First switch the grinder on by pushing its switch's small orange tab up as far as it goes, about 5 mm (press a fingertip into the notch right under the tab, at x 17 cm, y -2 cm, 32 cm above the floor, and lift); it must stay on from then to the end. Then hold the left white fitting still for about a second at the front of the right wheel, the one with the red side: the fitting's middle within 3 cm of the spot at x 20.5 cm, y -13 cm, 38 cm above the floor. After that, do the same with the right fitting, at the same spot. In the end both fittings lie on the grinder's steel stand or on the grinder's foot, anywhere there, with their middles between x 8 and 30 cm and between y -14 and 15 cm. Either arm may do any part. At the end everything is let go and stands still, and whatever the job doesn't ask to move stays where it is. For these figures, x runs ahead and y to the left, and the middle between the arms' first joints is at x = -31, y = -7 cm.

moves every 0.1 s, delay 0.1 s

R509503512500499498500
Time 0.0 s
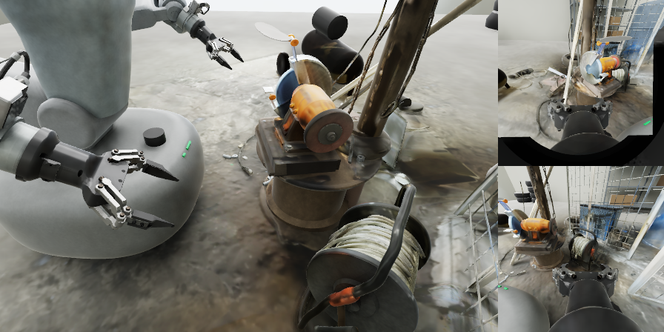C538 R472575321581558511513501401097e330539354 L493573485574558467461497408097e349540491

R519506523501498497500
R528508537503497494483e504503490
R532510543503496492484e504502486
R531516552503494493472
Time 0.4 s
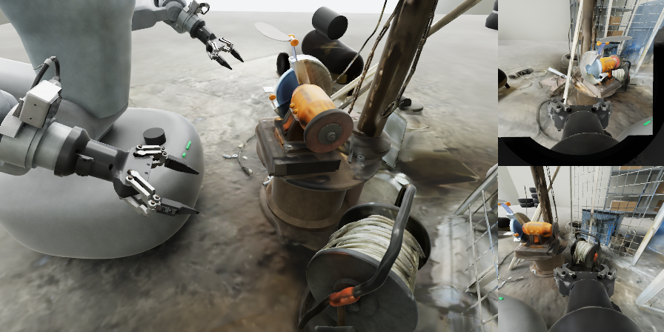C538 R481577330585552513515501401089e333541353 L493573485574558467461497408097e349540491

R534515553503494491480
R532514556505494490471e514513492
R529516556505495490480e514512487
R523517559504493490472
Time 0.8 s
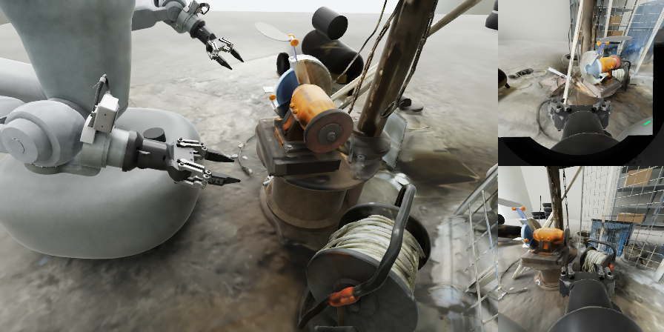C538 R495581350590538520522501402057e338547351 L493573485574558467461497408097e349540491

R520516561504493490480
R514516561504495491472e515513498
R511515562504495492480e515511494
R507516565503494493472
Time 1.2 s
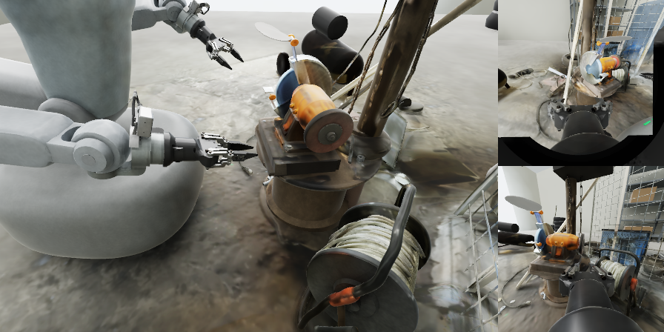C538 R504586374593523529529501404025e344552351 L493573485574558467461497408097e349540491

R508515563503495493480
R512514561503497497490e523517504
R516514556e528518501
R518510548
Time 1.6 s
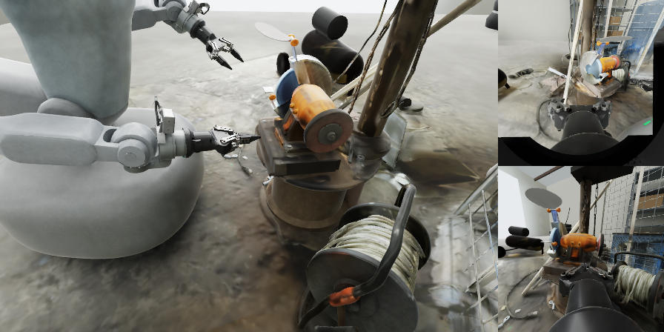C538 R510591397593514533534501406000e352558353 L493573485574558467461497408097e349540491

R521510537
R521506522e529514494
R517505514e527510483
R507505508
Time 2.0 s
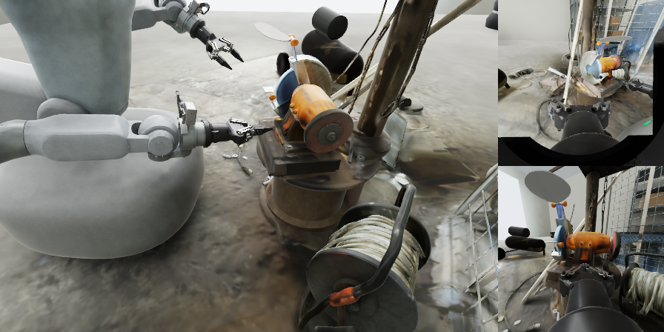C538 R518593409593514534534502406000e363564354 L493573485574558467461497408097e349540491

R500504504
R499503500
R499502499
R499502499
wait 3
R505503501
R510504501
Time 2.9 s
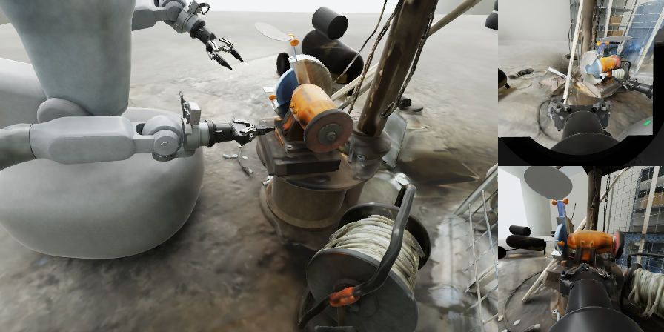C538 R520594411593515535535501406000e367566351 L493573485574558467461497408097e349540491

R514502503e520505487
R514500504e522505483
R510501505
R507501504
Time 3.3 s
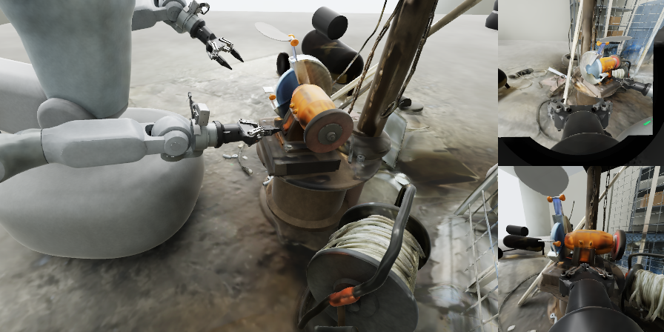C538 R525595411593515534535502406000e373567347 L493573485574558467461497408097e349540491

R506500502e512501489
R505499503e514501486
R503500503
R504500503
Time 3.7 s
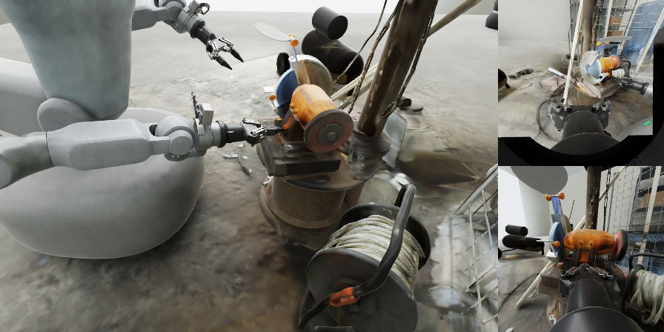C538 R526595412593515534534502406000e377568344 L493573485574558467461497408097e349540491

R504500503
R504499503e511500490
R504497502e512500487
R504495503
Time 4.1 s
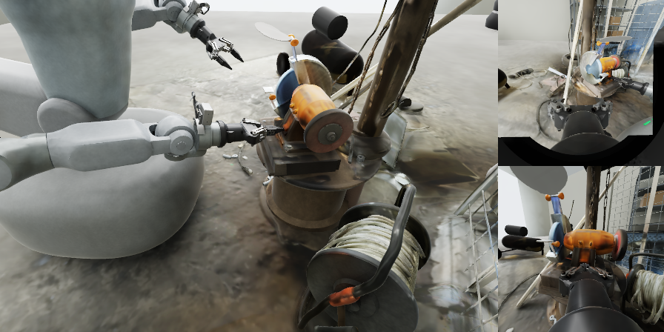C538 R526595412593515534534502406000e378568342 L493573485574558467461497408097e349540491

R503493502
R503491502
R502489502
R501488502e506499491
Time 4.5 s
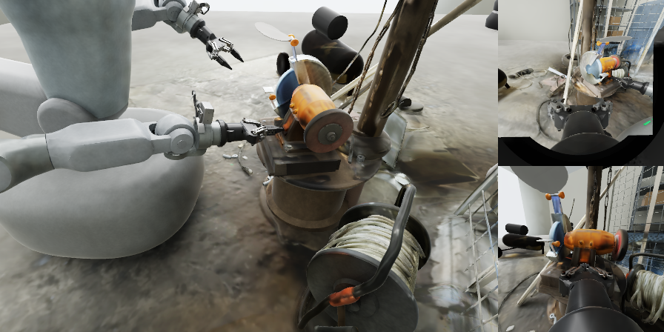C538 R526595412592516534535501406000e379567340 L493573485574558467461497408097e349540491

R500487501e506498489
R500487501500499497500
R496489500
R493491499
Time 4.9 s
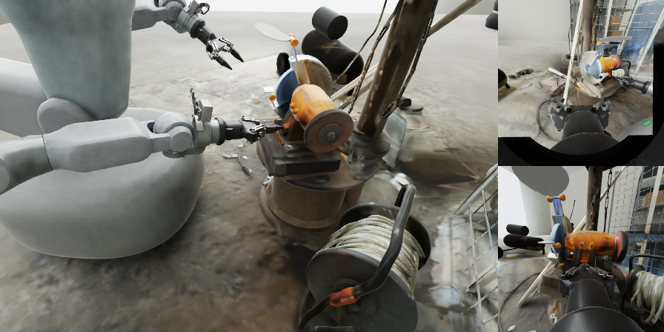C538 R526593412592516535535501406000e380567337 L493573485574558467461497408097e349540491

R489495498
R487496497
R492496499
R498497500
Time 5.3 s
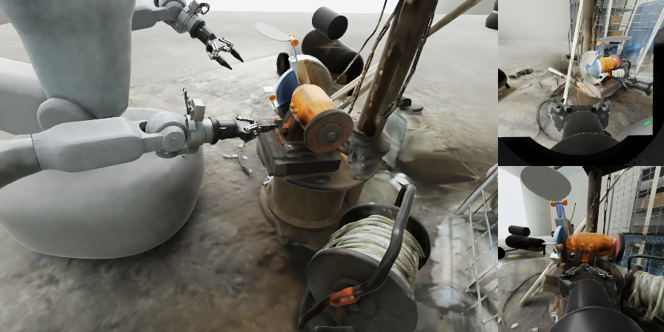C538 R521592411593515535535501406000e377565335 L493573485574558467461497408097e349540491

R501496500
R501497500
R501497501
R501497501
R500497501
R500498501
hold
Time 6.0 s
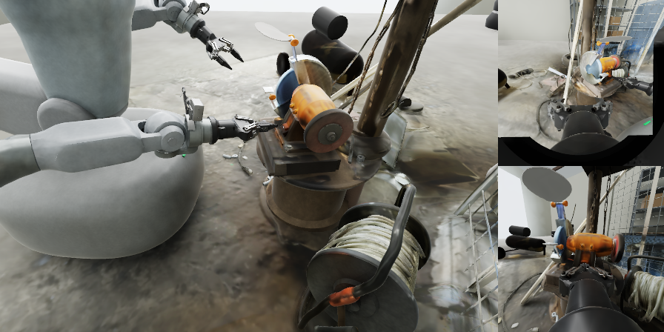C538 R521591411593514535535501406000e376565335 L493573485574558467461497408097e349540490

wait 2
R490499492 L498515500501498503500
R480498485 L496529500501497506500
R473500471 L494543499501494511493e500494515
R472500461 L494552501502492514493e503488534
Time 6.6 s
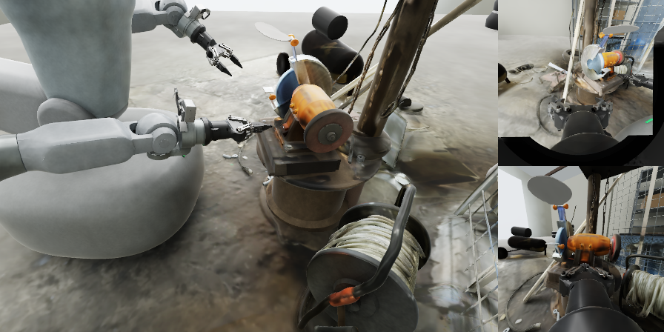C538 R516590407593514535535502407000e371562331 L492581486572563471465496406096e350539493

R473502454499500500514 L491555497503493516484
R474503451499500500508e472469471 L490555498503492518487
R475503449498500500521e474467473 L485561499504492521480e560455606
R476504448498501500516 L482565500505491523486e572474582
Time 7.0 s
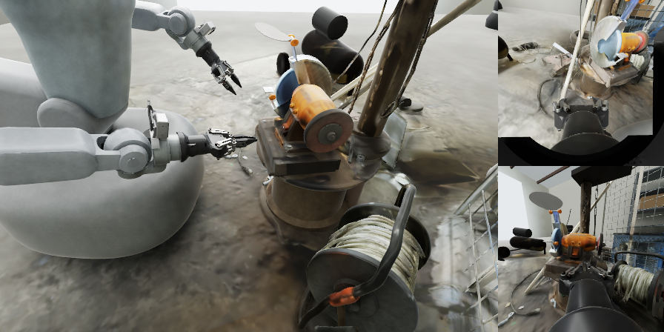C538 R504591390593514535535502406009e361550319 L492599486562576481478493403078e358529519

R477503448499500500530 L484563502506491522481e573495554
R476505449499500500522 L490556501505492519487
R476505448498500500531 L493554501504492517480
R475508449498499501522 L493555501504492517486e555523505
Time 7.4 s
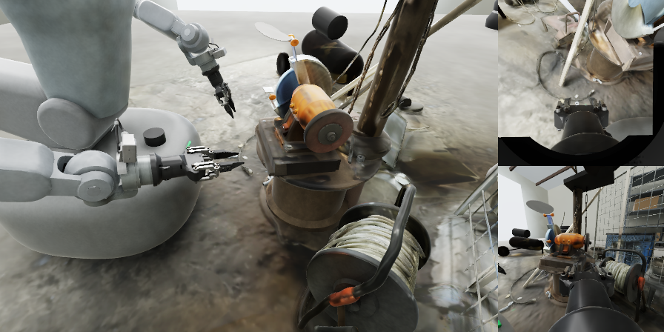C538 R494592370593513535535502406041e354536308 L486623486538592493494495400055e384528539

R476507449498499501532e488468485 L495559503504493516488e551525498
R477508449498500501522e486472492 L497561505504493514495
R480506453498501500531 L497556503502495509500
R482506459498500500522 L498548502501498503500e521511494
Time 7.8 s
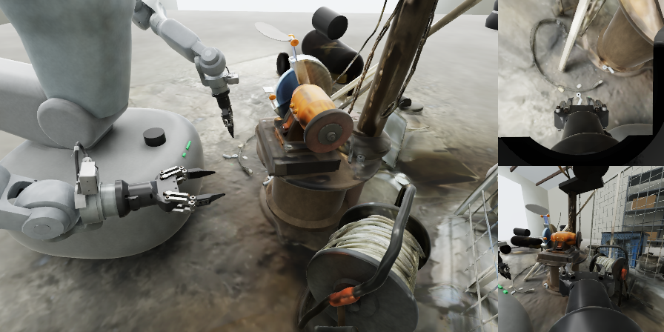C538 R484594351593513535535502406077e349524302 L484647486519598500505499400042e401538536

R485505470498500501516e490488502 L499535503e521501502
R488505477498500501506e486496509 L500525505
R495501485 L501513503
R499501492 L499505501e505499501
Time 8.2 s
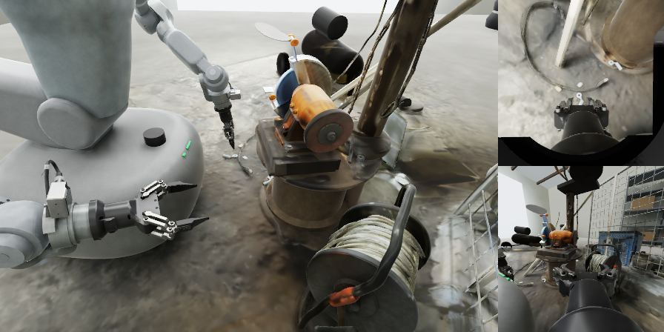C538 R478595341592514535536501407096e346519302 L484659487517599501506500400041e407542535

R500500498 Le504498502
hold
hold
hold
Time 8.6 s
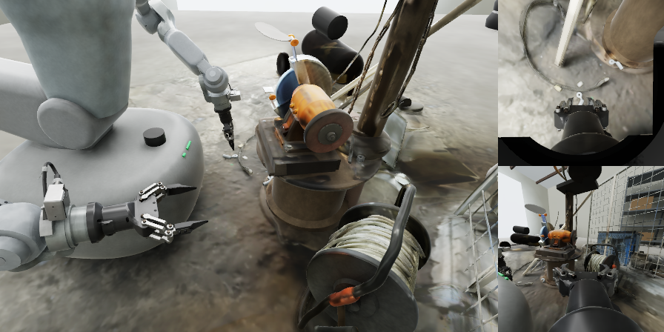C538 R478595340593514535535501406096e345518302 L484660487517599501506500400041e408542534

hold
L502508501500497500500
L503517501500494500500
L502522500500493500500e511507494
L501523501500493500500e514505496
L501520504500497501500
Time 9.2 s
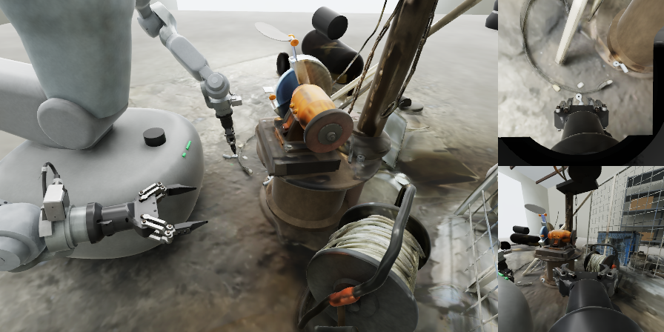C538 R478595340593514535535501406096e345518302 L485667487518598502514500401041e410544532

L500518502
L500513501
L500511500e511500500
L500506499500500500460e510498502
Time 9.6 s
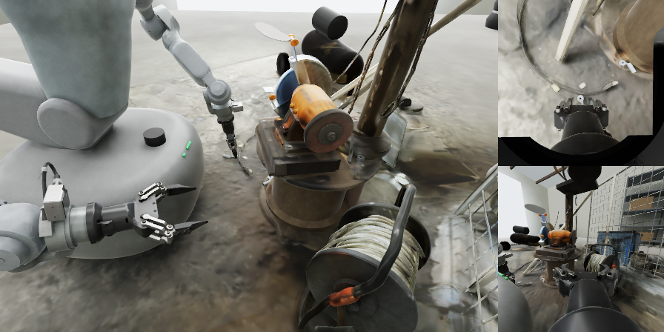C538 R478595340593514535535501406096e345518302 L486673487517599502516500401041e413546530

L500501502501500500460
L499500501501500500472
L500500499500500500479
L500500499500500500479
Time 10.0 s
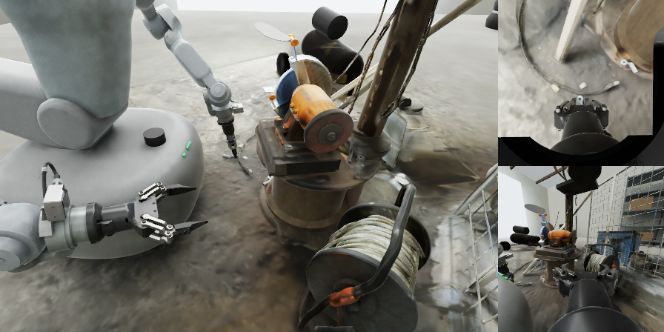C538 R478595340593514535535501406096e345518302 L486674488517599503516500401022e415546531

L500500499500500500479
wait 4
L499489498
L498478496
L499465492
L499458486499501498490
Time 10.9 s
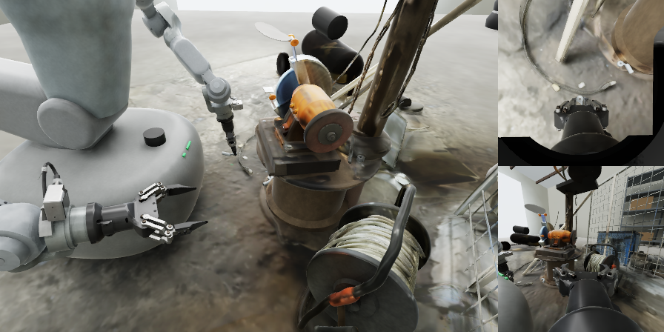C538 R478595340593514535535501406096e345518302 L485668487516599504517501401022e414543533

L502451474498504493490e499478518
L502448469498507490490e499478518
L502449461497509489490
L503451460497509488490
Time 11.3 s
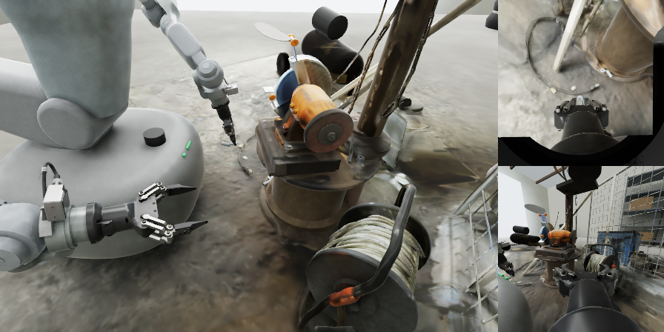C538 R478595340593514535535501406096e345518302 L487648477527596501511498401022e413536539

L506452458497510487490
L506454457496510486490
L507456458496510485490
L507458459497510485490
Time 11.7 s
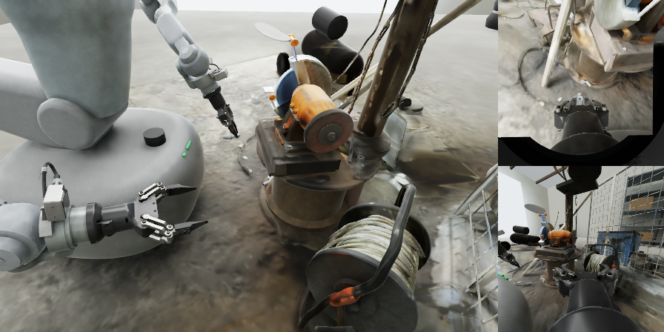C538 R478595340593514535535501406096e345518302 L491629460546588492496493400022e412534541

L510460459497510486490e493507495
L512462458496510486490e493510493
L514464459496510486490
L515465459497510486490
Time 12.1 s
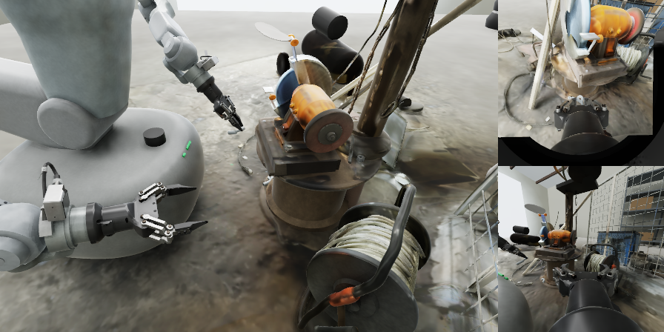C538 R478595340593514535535501406096e345518302 L496612444562576480479491403022e411536539

L518465456497510485490
L518467454496510485490
L518469453497510486490e504522481
L520471453498509486490e506524477
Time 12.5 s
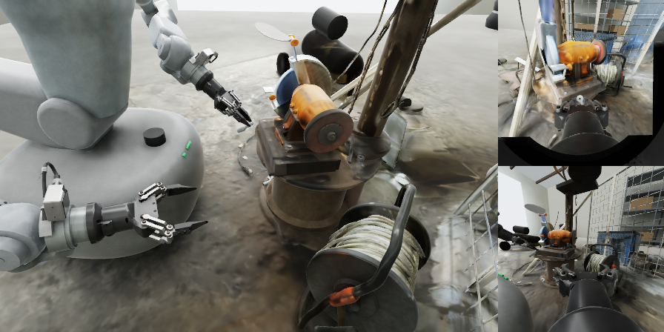C538 R478595340593514535535501406096e345518302 L504597425574559466463493407022e414543534

L520473452497508487490
L520474452498508488490
L522476452498507490490
L524476452499506492490e519525463
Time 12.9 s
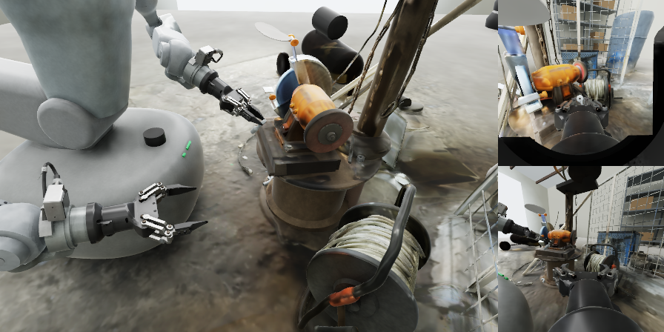C538 R478595340593514535535501406096e345518302 L512585404579542455452497413022e419553522

L527480456500503496490e520525457
L530481460
L531486471
L530491478
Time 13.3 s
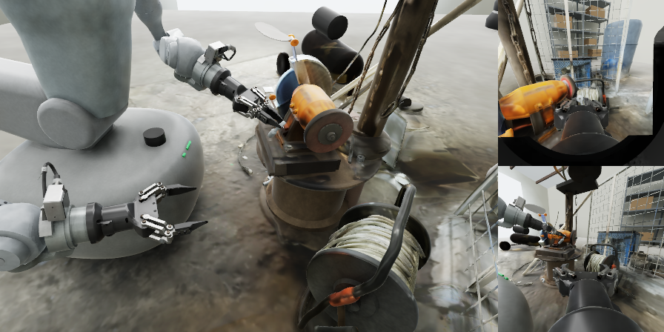C538 R478595340593514535535501406096e345518302 L522576385579538451448499415022e428562506

L525498489
L520499494
L511502500e514496500
L504501501e510496503
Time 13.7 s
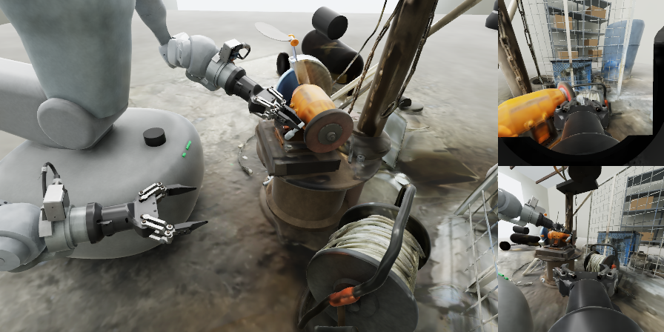C538 R478595340593514535535501406096e345518302 L531574380579538451448499415022e435563499

L501502502
L500502501
L501502502
hold
hold
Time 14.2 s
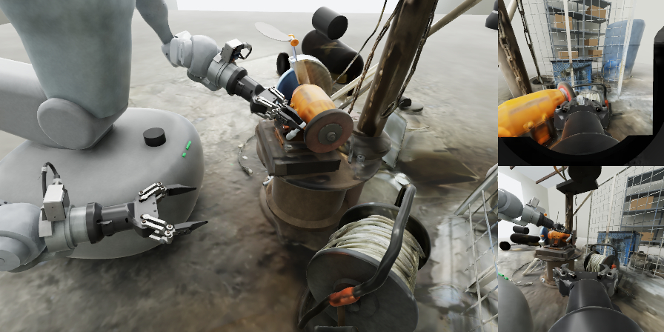C538 R478595340593514535535501406096e345518302 L532574380579538452448499415022e437563499

hold
hold
hold
hold
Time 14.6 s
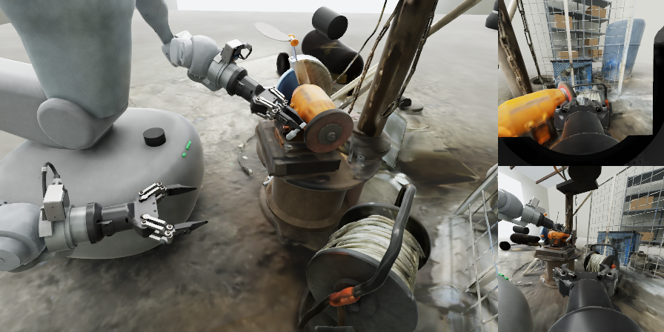C538 R478595340593514535535501406096e345518302 L532574380579538452448499415022e437562499

hold
hold
hold
hold
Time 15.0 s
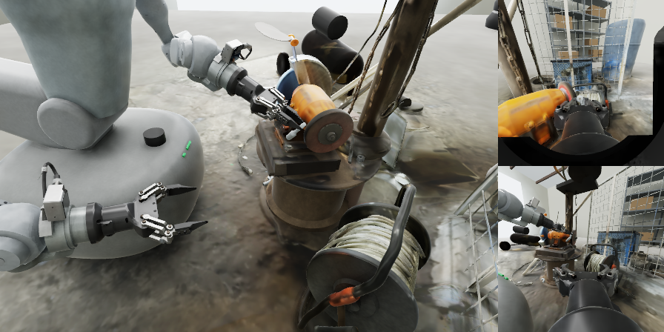C538 R478595340593514535535501406096e345518302 L532574380579538452448499415022e437562499

hold
hold
hold
hold
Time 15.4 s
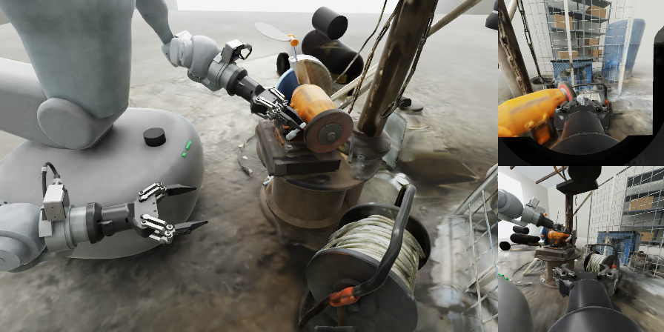C538 R478595340593514535535501406096e345518302 L532574380579538452448499415022e437562500

L494500499
L488500498
L485506498505502501490
L488512500509505502490
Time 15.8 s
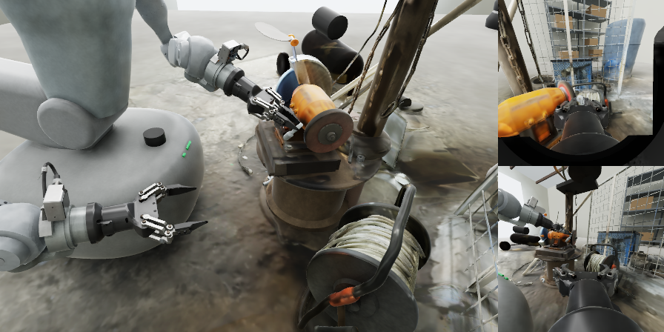C538 R478595340593514535535501406096e345518302 L529575381579539452448501415022e437562500

L492511503513507503490e526487510
L494509505515507504490e535484509
L496504503515507503490
L495506502515508504490
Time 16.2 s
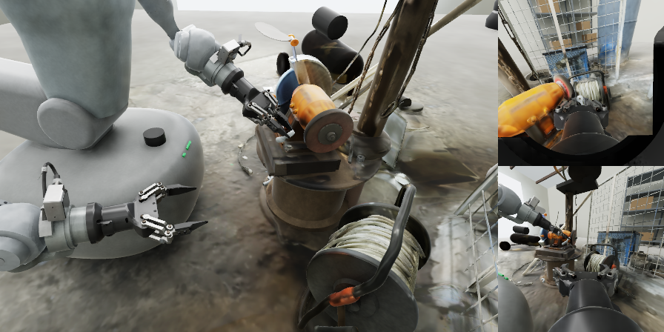C538 R478595340593514535535501406096e345518302 L525581382572553454440513421022e447556503

L498505504516508503490e575442509
L498505505517508502490e569438501
L498507504517509502490
L499507505516508503490
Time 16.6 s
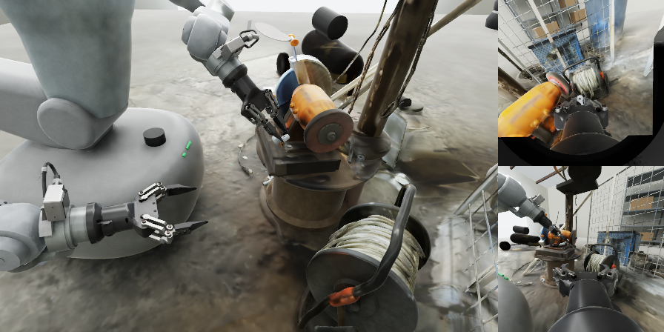C538 R478595340593514535535501406096e345518302 L523585384562567461430525433022e474535504

L498507505516508503490e546437481
L499506504516508503490e542433474
L501507505517508502490
L500507505517508503490
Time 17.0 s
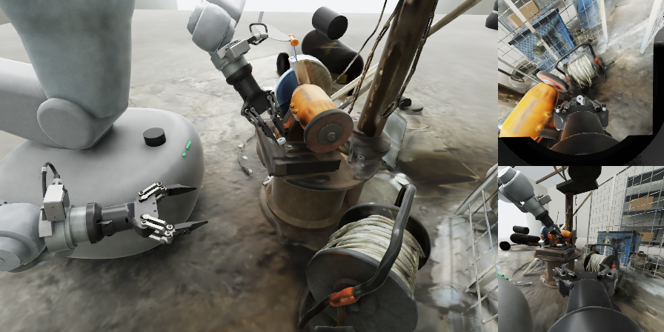C538 R478595340593514535535501406096e345518302 L521589386554579471422534448022e491510496

L498509506516508504490e523435459
L502508506516508502490
L502512507517508502490
L501514507517508503490e502441441
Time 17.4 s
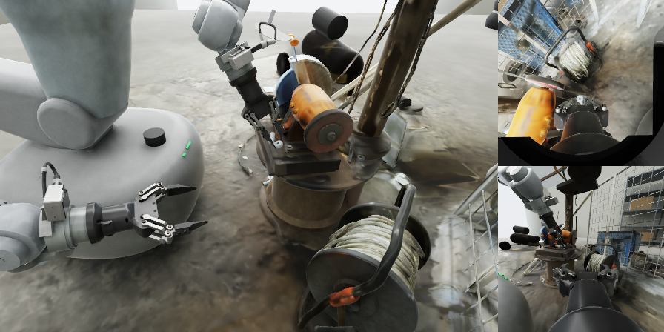C538 R478595340593514535535501406096e345518302 L519593388546588485414539466022e499487480

L507514507510505501490e499461457
L511515507504501499490
L506516507
L503512501e499497488
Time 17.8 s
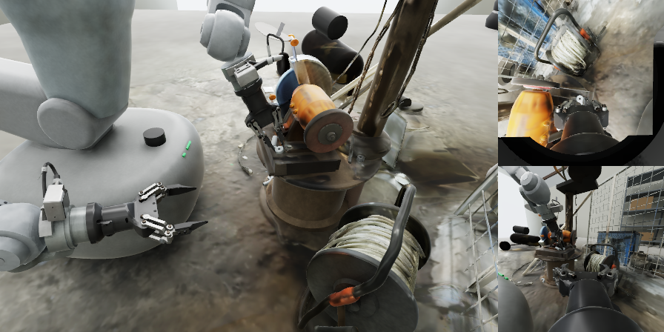C538 R478595340593514535535501406096e345518302 L521599391544590494412541476022e500474466

L501507500500501500514e499493489
L502501501501501499511
L501500500501500500509
hold
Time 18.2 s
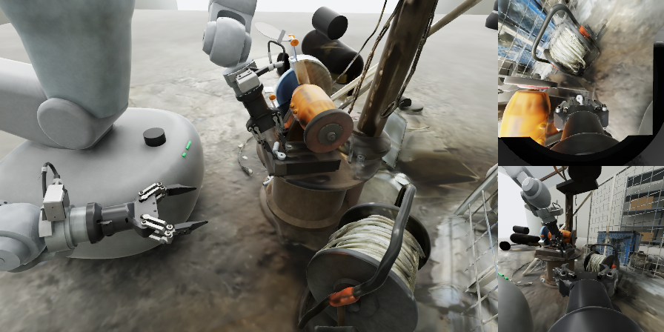C538 R478595340593514535535501406096e345518302 L521602391543590494412541476031e499473463

hold
hold
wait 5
L489493506
L479486511
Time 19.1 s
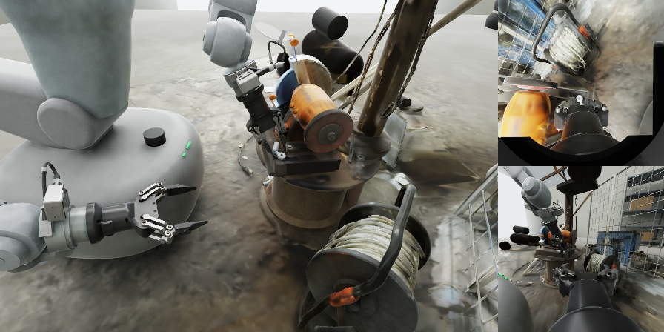C538 R478595340593514535535501406096e345518302 L521601391543590494412541476032e499473463

L467490522499500500500
L460497532498500501500
L454509544496497503500
L456515547493494504500
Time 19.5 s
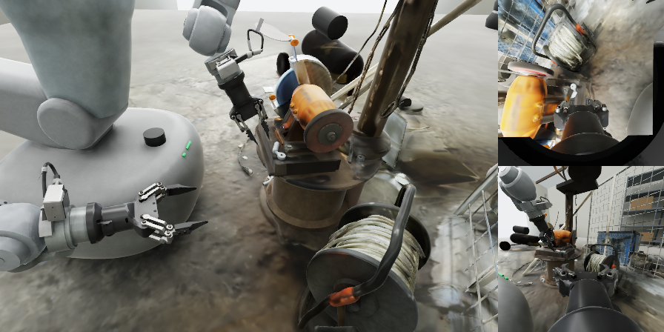C538 R478595340593514535535501406096e345518302 L509598401544590492413541474032e499471472

L458524552491493505500
L462528552490492505500
L469534554490491506505
L476537553489490507505
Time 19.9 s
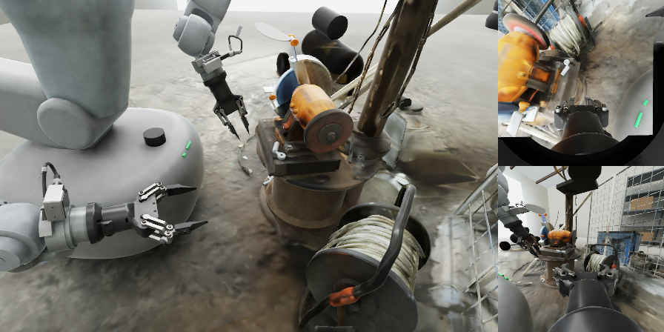C538 R478595340593514535535501406096e345518302 L496607420541590483414531459033e496478493

L490542554489489506505e471526566
L501545551489490505500e467526561
L516547548490489505500
L526546544490489505500
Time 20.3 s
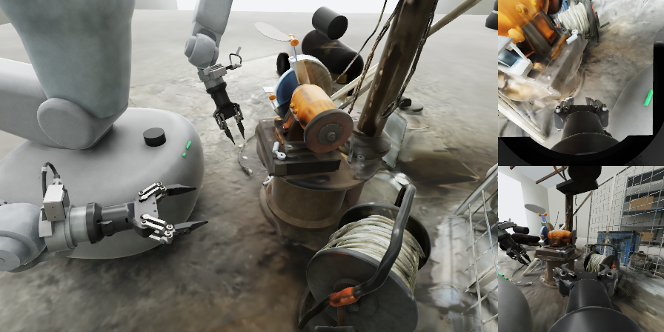C538 R478595340593514535535501406096e345518302 L493623439536589472419515444038e486488516

L536546539491490503500
L539547538493491502500e485528514
L541546530495494501500e490532505
L542546526497495500500
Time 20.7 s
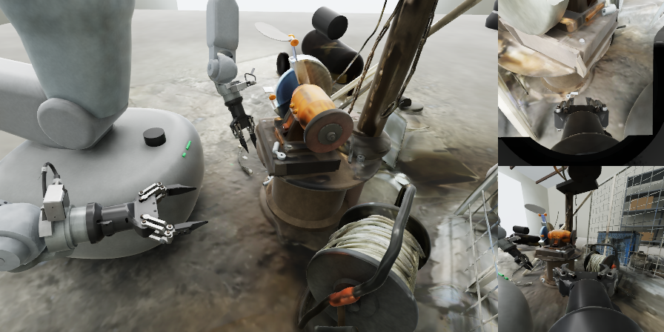C538 R478595340593514535535501406096e345518302 L506642451534587463425501433038e480497523

L535542516
L527538510
L516530504
L511523502e497521493
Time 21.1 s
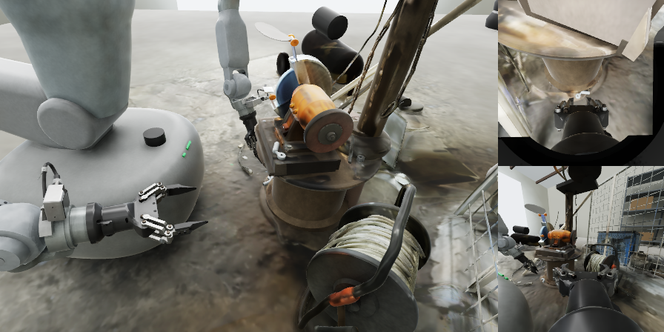C538 R478595340593514535535501406096e345518302 L517658456535586463427500431038e481508518

L505512501e496513499
L502504502
hold
hold
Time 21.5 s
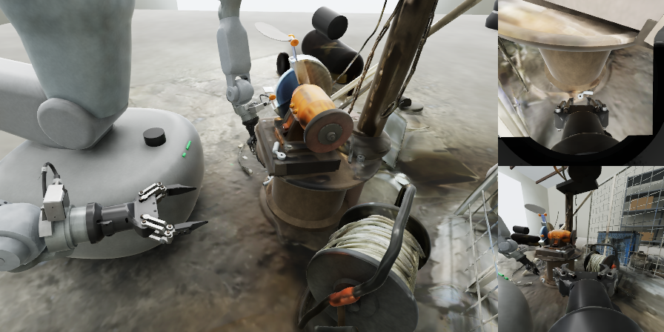C538 R478595340593514535535501406096e345518302 L520662456536586463428500431038e480513516

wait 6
L501508498500501500505
L503516495500502500505
L505521493
L508522494500501500500
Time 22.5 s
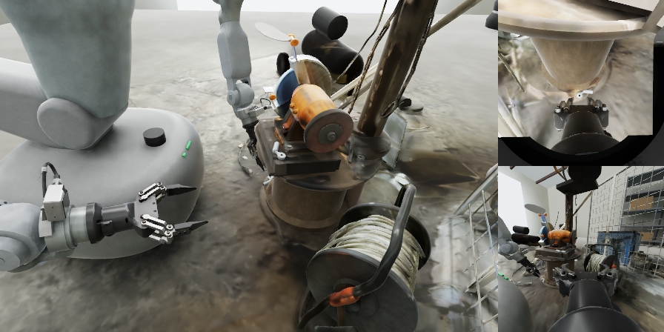C538 R478595340593514535535501406096e345518302 L520666455534586462426500432042e481516514

L507519496
L508516497
L506512497e495514495
L504509497e495511497
